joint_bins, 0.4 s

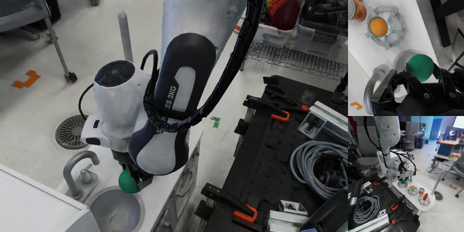R joints 6 57 4 -110 -13 167 -46, 553 119 128, 0 1 -100, -93 38 1, 54. Camera 275 418 820, 31 -58 -76, -88 -48 0

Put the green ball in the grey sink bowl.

143 148 126 152 128 131 136 39
